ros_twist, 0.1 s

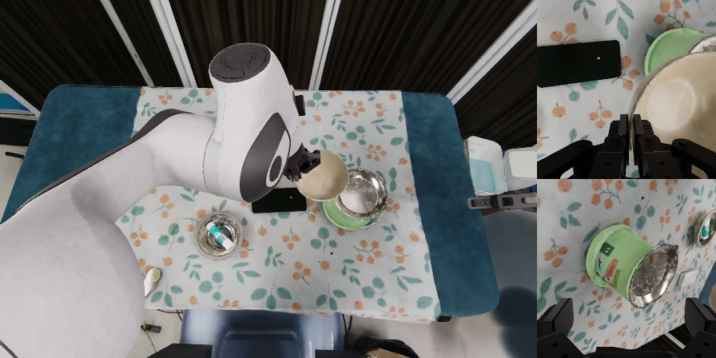R 442 -433 253, 11 70 -70, -28 70 66, 85. L 485 -51 265, 0 -27 -96, 2 -96 27, 3. Camera 251 -2 828, 36 1 -93, 4 -100 1

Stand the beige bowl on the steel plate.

right_twist: {linear: {x: 0.000, y: 0.000, z: 0.000}, angular: {x: 0.00, y: 0.00, z: 0.00}}
right_gripper: {position: 0.085}
left_twist: {linear: {x: 0.000, y: -0.121, z: -0.034}, angular: {x: 0.01, y: -0.01, z: 0.04}}
left_gripper: {position: 0.000}
